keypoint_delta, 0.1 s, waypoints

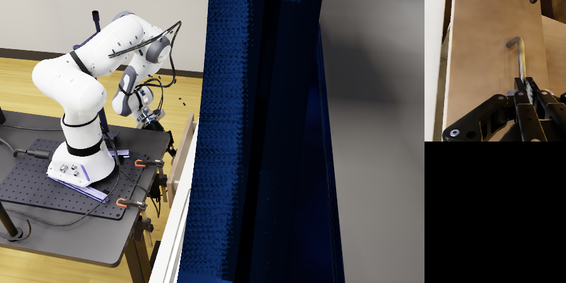R -169 1155 1184, 63 39 -67, -47 88 7, 9. Camera 1223, 0 68 74, 100 0 0

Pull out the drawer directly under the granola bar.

R495502499499505502507491501
